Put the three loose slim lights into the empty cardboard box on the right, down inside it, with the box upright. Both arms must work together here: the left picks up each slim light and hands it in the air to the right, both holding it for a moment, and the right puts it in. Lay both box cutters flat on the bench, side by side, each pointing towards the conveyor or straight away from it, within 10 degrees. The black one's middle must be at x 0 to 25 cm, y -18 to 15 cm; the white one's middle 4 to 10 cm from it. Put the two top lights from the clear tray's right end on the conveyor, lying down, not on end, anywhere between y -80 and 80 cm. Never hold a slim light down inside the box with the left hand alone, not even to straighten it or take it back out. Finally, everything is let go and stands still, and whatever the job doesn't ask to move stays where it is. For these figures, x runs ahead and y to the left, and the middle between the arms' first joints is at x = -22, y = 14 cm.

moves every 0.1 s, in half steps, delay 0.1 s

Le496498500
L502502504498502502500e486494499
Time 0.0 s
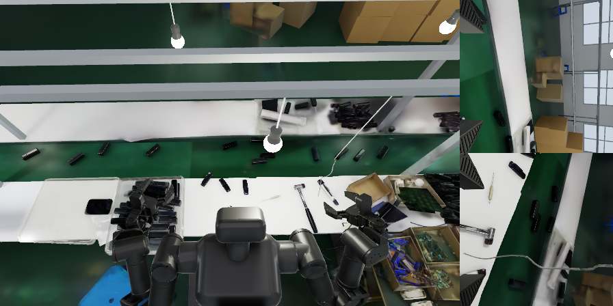C558 R615765360467559573590497543108e604779261 L422767381525528593597501474108e424784248

L504506508496506502500e470486500
L509510510496508502500e456480499
L509514512494510504500e446470499
L513518513492512506500e434462504
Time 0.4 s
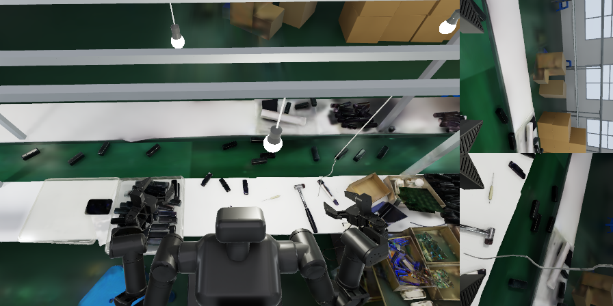C558 R615765360467559573590497543108e604779261 L423768383529531591595502469108e416780249

L515520517490512507500e424454508
L519526519488514505500e417446517
L521530521486516505500e413436525
L521536523482514505500e412428535
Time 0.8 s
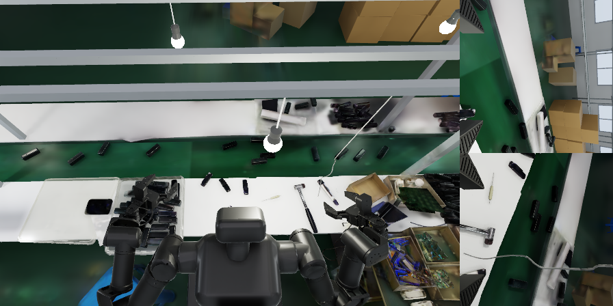C558 R615765360467559573590497543108e604779261 L427772388537538585591503459108e400769252

L523538523480514507500e414422545
L527542524480514507500e421418555
L530546526480512505500e428414566
L531554524478512505500e436412578
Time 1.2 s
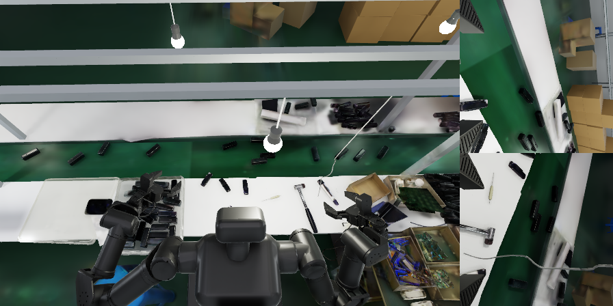C558 R615765360467559573590497543108e604779261 L433779393543550575587501450108e384752264

L531558524476510507500e447412589
L534562526475508509500e460416600
L536564526475506509500e474420608
L537566524477504511500e486426611
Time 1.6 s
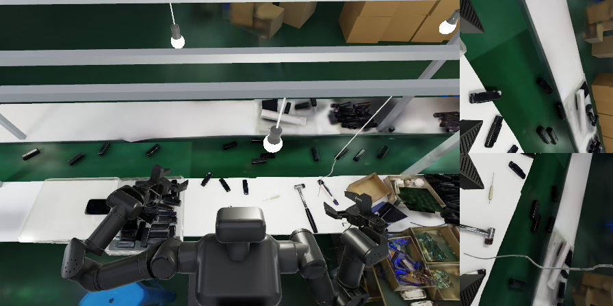C558 R615765360467559573590497543108e604779261 L441791399544564563584496445108e375735283

L537570522477504511500e500434612
L539568520479504511500e512444611
L539568520481502513500e524452611
L537566516483500515500e532460604
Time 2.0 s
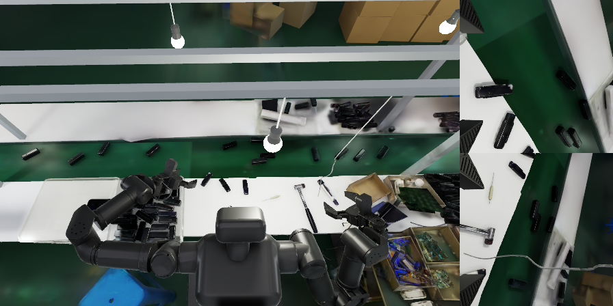C558 R615765360467559573590497543108e604779261 L449804403539577551583495445108e377723306

L539564512485500513500e538470598
L538562506485500513500e543480588
L534558506487500513500e545486580
L534548506491500511500e544490568
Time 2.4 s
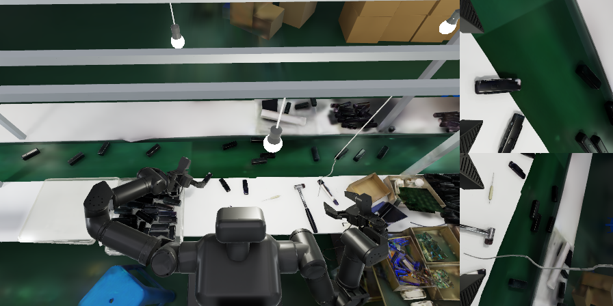C558 R615765360467559573590497543108e604779261 L458816406532585543584497445108e384717324

L528542502493500510500e539494556
L522536499492500508500e532498542
L516526501494500506500e524500531
L508514502e515500517
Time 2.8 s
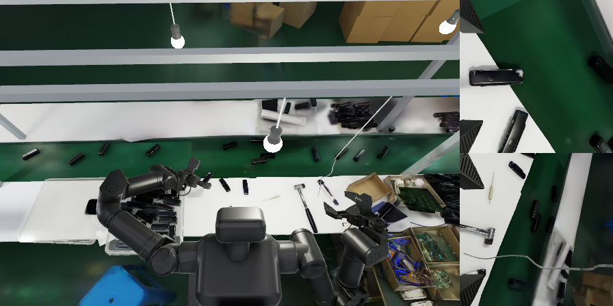C558 R615765360467559573590497543108e604779261 L463823406526588539584499445108e391716334

L504504502e504500506
hold
hold
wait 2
L500510498500498500460
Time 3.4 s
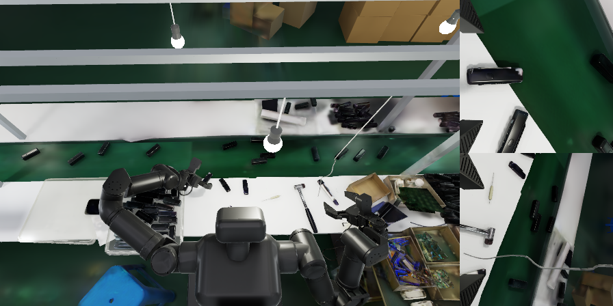C558 R615765360467559573590497543108e604779261 L463824406526589539584499445108e392717335

L500520498500498500460
L500526498500500500460
L498526498500500500463
L498530498500500500479
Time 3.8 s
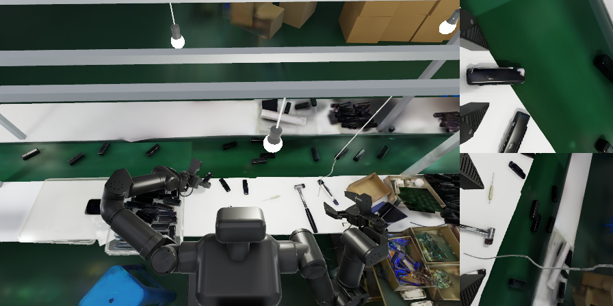C558 R615765360467559573590497543108e604779261 L463828406526588539584499446063e393719336

L500534498500500500488
L500526496
L500518496
L500508500500500500464
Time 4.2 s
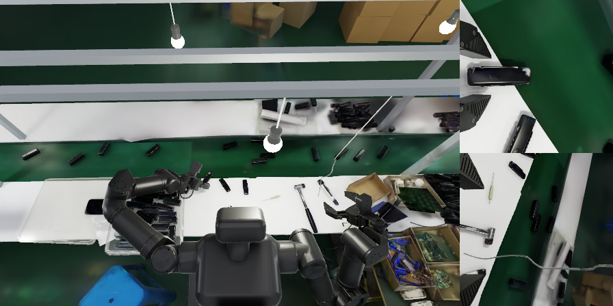C558 R615765360467559573590497543108e604779261 L463833406525588539584499447051e394721337

L500504500500500500464
L500500500500500500473
L500500498500502500488
L500492500500502500488
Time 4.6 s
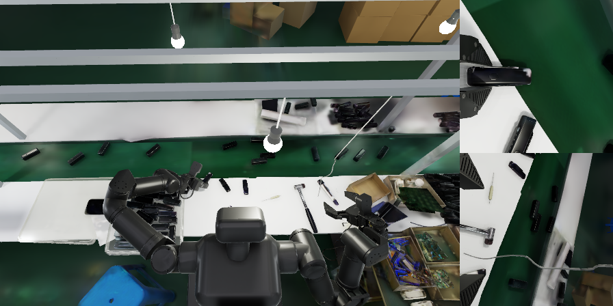C558 R615765360467559573590497543108e604779261 L463833406526588539584499446028e394721337

L500484500500500500488
L502460500
L502442500
L504456506
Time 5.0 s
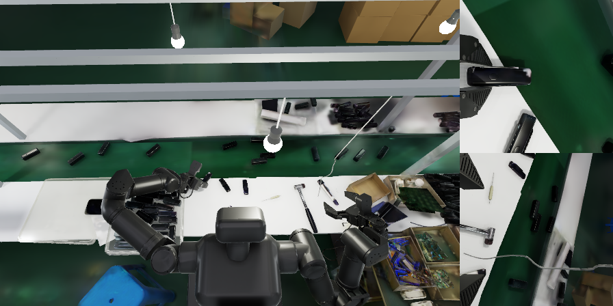C558 R615765360467559573590497543108e604779261 L463827405525589538584499447028e393719336

L504482506
hold
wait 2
L524490499502506500490e508496508
L588472493510524499490e528490528
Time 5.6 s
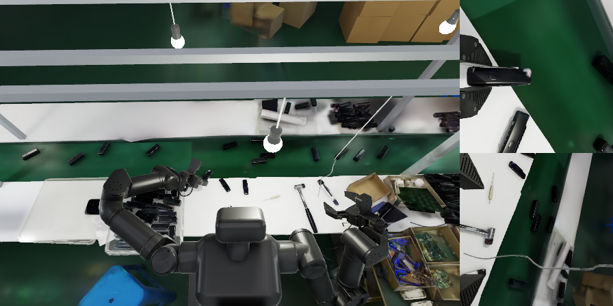C558 R615765360467559573590497543108e604779261 L464824406526588539584500446028e395716337

L669448478518544499490e557484555
L733432447524560497490e584480571
L765424401526568493490e600482572
L760424359523570487490e608484566
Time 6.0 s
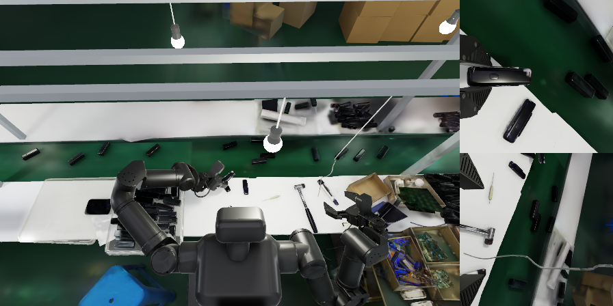C558 R615765360467559573590497543108e604779261 L507812396542581540557510419028e408713347

L727430339519566485490e603488552
L668444350515552487490e586494537
L600464396507532490490e555498521
L537486454502514496490e520500507
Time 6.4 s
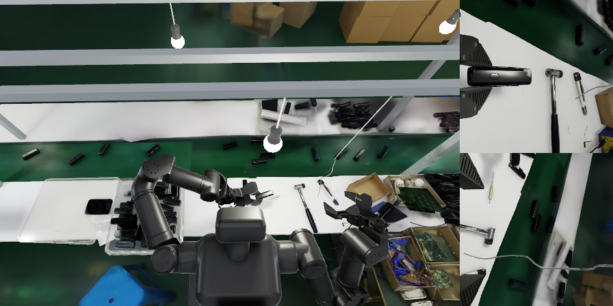C558 R615765360467559573590497543108e604779261 L543800368562573529525516405028e424711356

L508496492
hold
hold
hold
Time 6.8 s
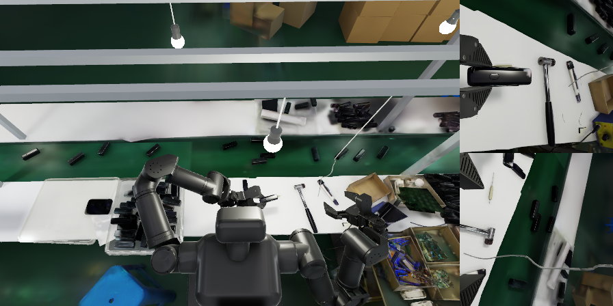C558 R615765360467559573590497543108e606777261 L544800367563572528524516404028e426711357

hold
R488502507498492494500e512492499
R453514523491472482500e544470501
R408534535480450471500e579442508
R373558527474434465500e597420516
R362576504470428470500e594412525
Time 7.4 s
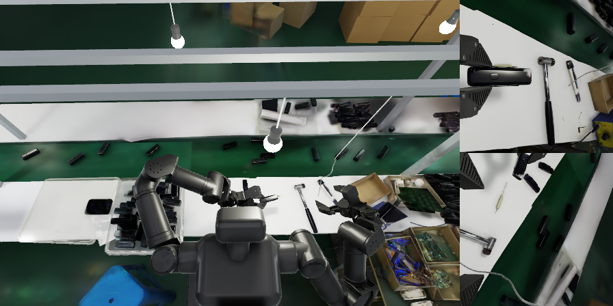C558 R600771366459573555572488569108e616769263 L544800367563572528524516404028e426711357

R379580479471438478500e574422528
R422560474479458485500e545448521
R467528484492482494500e516478507
R492508494
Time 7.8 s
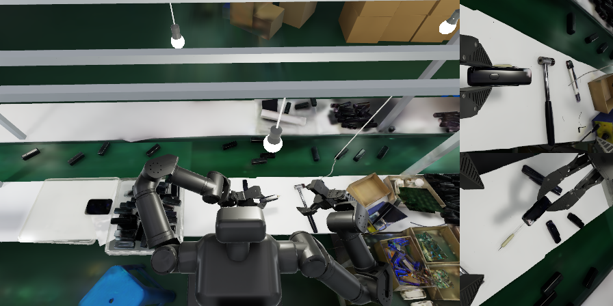C558 R582782362454584530546493588108e627758266 L544800367563572528524516404028e426711357

hold
hold
hold
R496500504500496498500e506494508
R483502515502488494500e517482523
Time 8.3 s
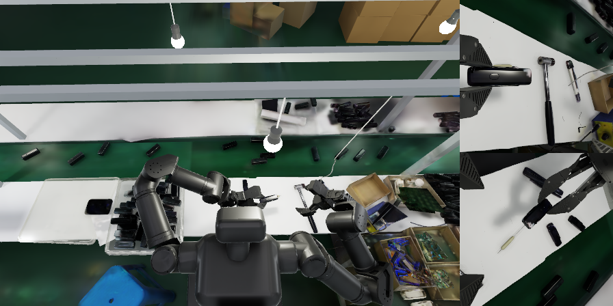C558 R582783362454584530546493589108e629756268 L544800367563572528524516404028e426711357

R465506526505476488500e532466542
R450510531507466484500e540450560
R438518532507458482500e544434576
R429526526505454482500e541422588
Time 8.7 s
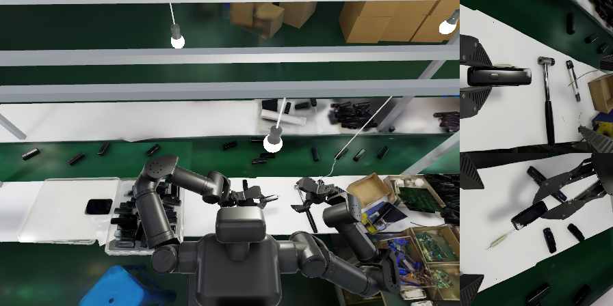C558 R572784369457587525523484596108e635747278 L544800367563572528524516404028e426711357

R427534516503454482500e533412594
R432538506501458482500e523406593
R442542495499462484500e511406590
R455544491499466486500e502414578
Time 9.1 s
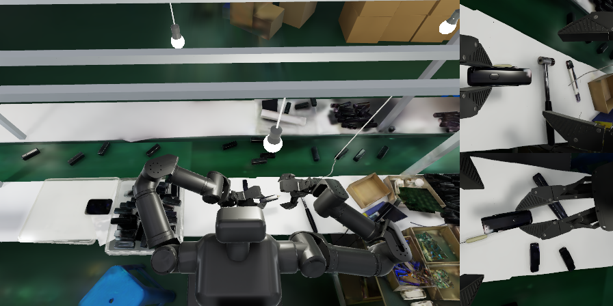C558 R557791371461591515491480598108e640730295 L544800367563572528524516404028e426711357

R469542486497474488500e494426564
R481534485495482490500e491444551
R491522490496490494500e492462533
R502508500e497480512
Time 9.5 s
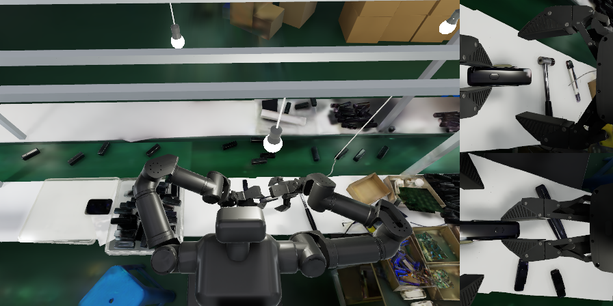C558 R552798368465593508477483596108e639719306 L544800367563572528524516404028e426711357

R502500504
hold
hold
hold
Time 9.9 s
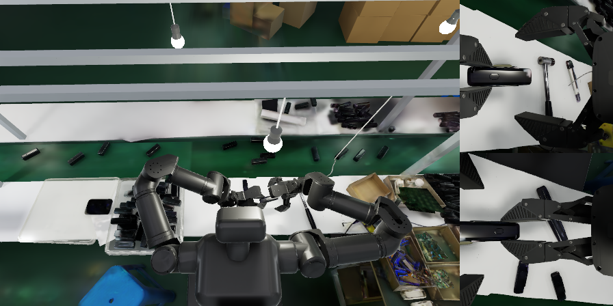C558 R552798369465593508476483596108e639717307 L544800367563572528524516404028e426711357

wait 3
R502500498500500500460
R502500498500498500460
R500500496500500500460
R500500498500500500460
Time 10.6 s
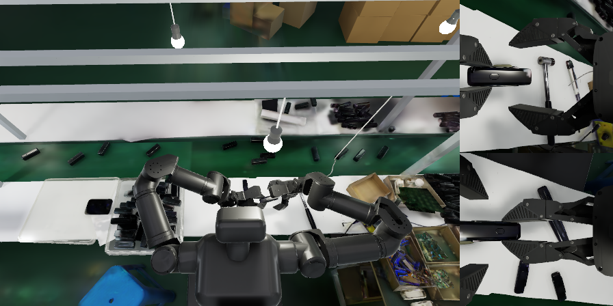C558 R553798369465593508476483596071e639717307 L544800367563572528524516404028e426711357

R500498498500500500460
R500498500500500500460
R500498500500500500467
R500498500500498500481
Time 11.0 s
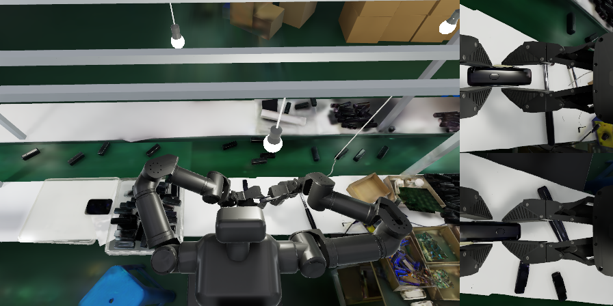C558 R553798368465593508476483596027e639717307 L544800367563572528524516404028e426711357

R500498500502498500488
R500500500500500500488
R498500498500500500488
hold
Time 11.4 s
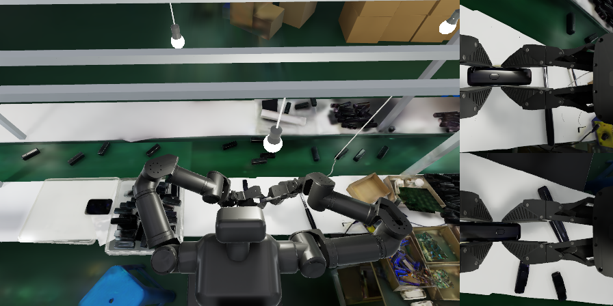C558 R553797369465593508476483596027e639718306 L544799367563572528524516404028e426711357

hold
L500500500500500500540
L500500500500500500540
L500500500500500500538
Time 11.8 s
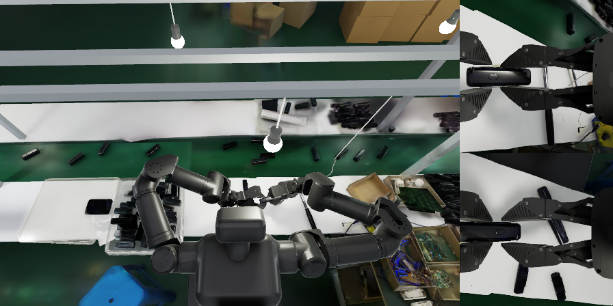C558 R552797368465593508476483595027e639717306 L544799367563572528524516404053e426711357

L500500500500500500519
L500500500500500500508
hold
hold
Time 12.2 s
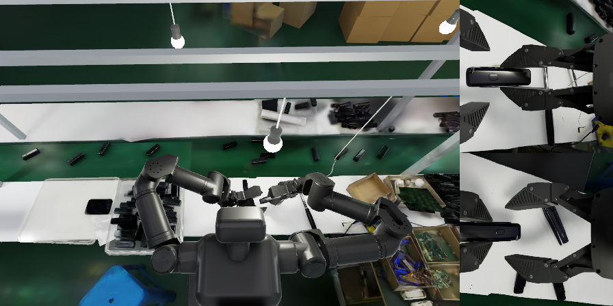C558 R552797368465593508476483595027e639718306 L544799367563572528524516404072e426711357

hold
R514502507498506500490e502512492
R549504521494520498490e505530478
R598506530486540495490e508550457
R641512522476558497490e507562440
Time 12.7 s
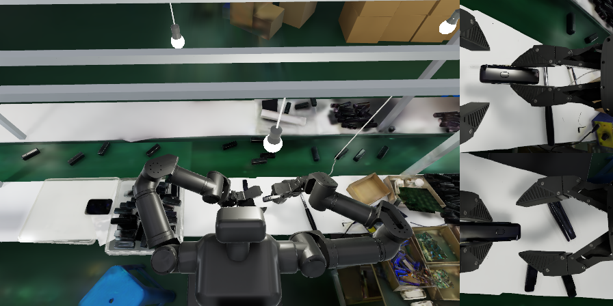C558 R563798371469595507489489599027e640724301 L544799367563572528524516404072e426711357

R666512502470572502490e502570422
R680516468462582506490e495566408
R667514434461584512490e488558405
R640508420465578516490e485544409
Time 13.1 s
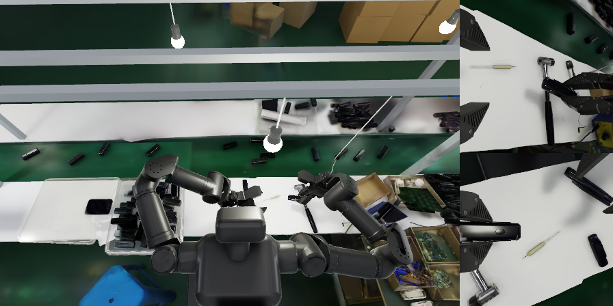C558 R598801365467595499543516589027e639735286 L544799367563572528524516404072e426711357

R604504424473562518490e484528425
R563502448485540511490e487514453
R527502478494518504490e495506480
R506500496
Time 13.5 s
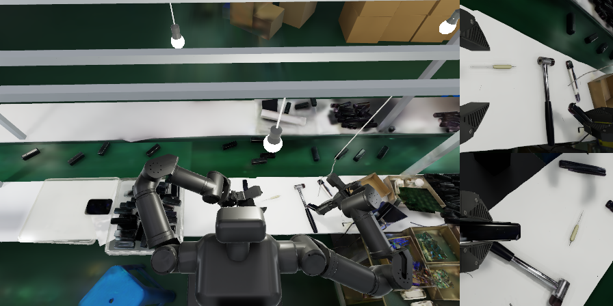C558 R612801354459591499565530569027e637740274 L544799367563572528524516404072e426711357

hold
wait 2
R506502506e500500504
R525504525506506496490e500504508
R551508551512512491490e499512514
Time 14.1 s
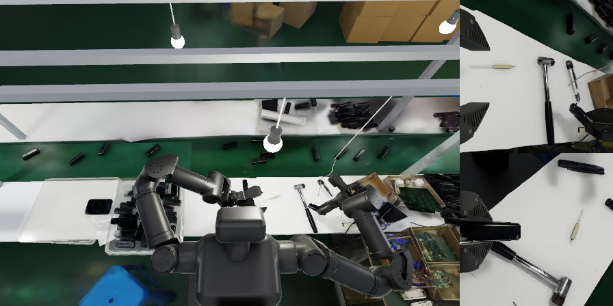C558 R615802356460592501567529568027e637741274 L544799367563572528524516404072e426711357

R578512574517518489490e497520522
R603514588521524489490e497524526
R622516593523530487490e496526532
R640516592523532483490e494528538
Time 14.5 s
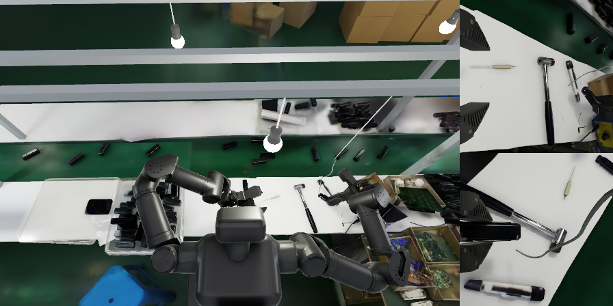C558 R635805373470593520580513559027e636745279 L544799367563572528524516404072e426711357

R649516588521532481490e495526544
R655518579521534481490e493524548
R656516567519534481490e493520550
R649514554515534481490e493516552
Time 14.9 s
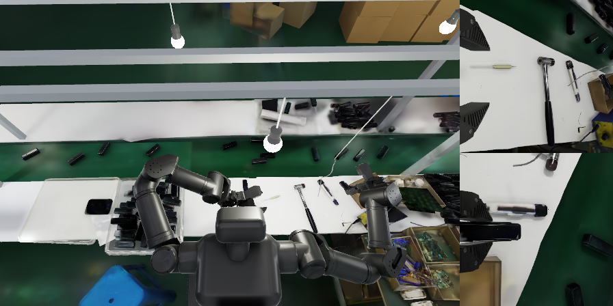C558 R668808388491592538592493539027e635750288 L544799367563572528524516404072e426711357

R641516540513532479490e493512552
R628512529509528479490e493508550
R613512518507524484490e493504548
R595508513505520486490e494500542
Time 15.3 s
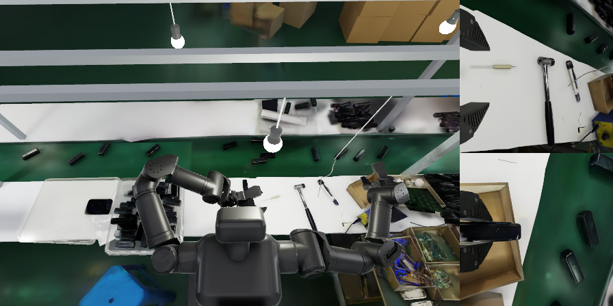C558 R695811394513589544596477518027e633752297 L544799367563572528524516404072e426711357

R576506506503516488490e496498534
R554502503501512490490e497498524
R532500502502508494490e499498514
R512498503e500498506
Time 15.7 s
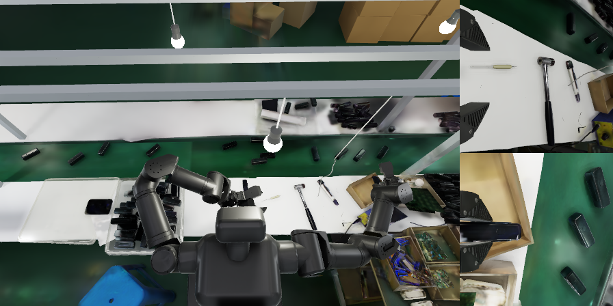C558 R707813395523587544595470509027e633752303 L544799367563572528524516404072e426711357

hold
hold
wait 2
L504498504498496498500e502504502
L517496517496484492500e508512506
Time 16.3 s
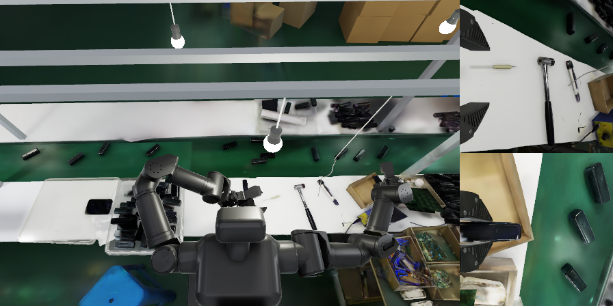C558 R707813395523587544595470509027e633751303 L544799367563572528524516404072e427712357

L530494538489466485500e519524509
L533498558485450481500e529534512
L523510579481436483500e535544514
L499528586475424487500e541552512
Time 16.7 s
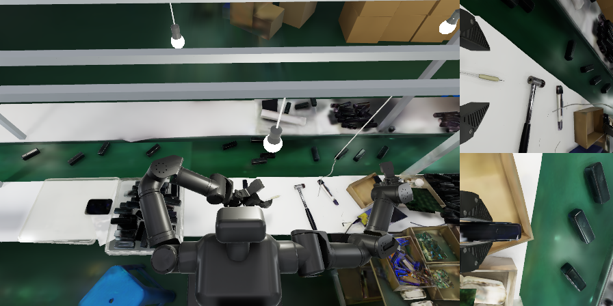C558 R708813395524587544595470509027e633751303 L550799379559568543558502418072e432718359

L473546588474416494500e543554510
L446568573472414502500e545556507
L425582550471416510500e542556504
L415584523469422514500e538552500
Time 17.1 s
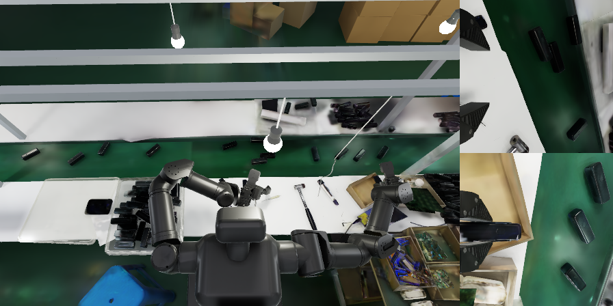C558 R708813395524587544595470509027e633751303 L538811395525579556595491470072e440728360

L420574499473436516500e532542498
L435558486479452515500e526532497
L461536484486470509500e516520497
L486514493494488502500e506510500
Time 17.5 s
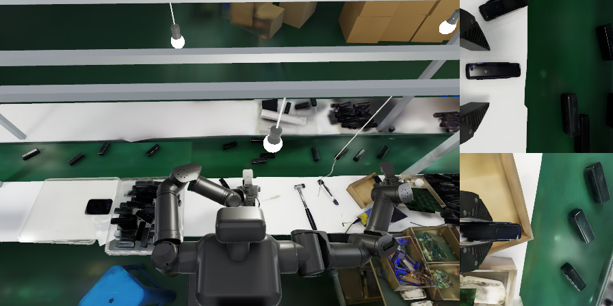C558 R708812395524587544595470509027e633751303 L524823393497588547600499507072e445734360

L496504498
hold
hold
hold
R500502504500496498490 L498510502500500500479
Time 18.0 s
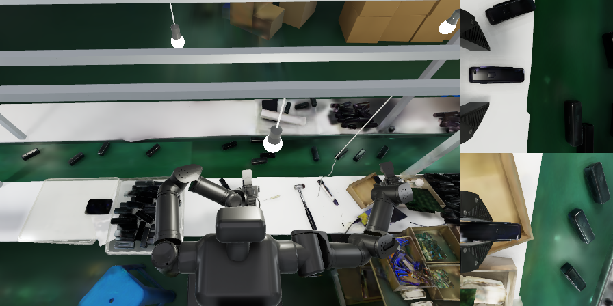C558 R708812395524587544595470509027e633751304 L524824393497588547600499508072e446736360

R503504510500494498490 L498518502500498500479
R502516506 L498518500500498500484
R500526502 L502514500500500500494
R498534498 L502512500
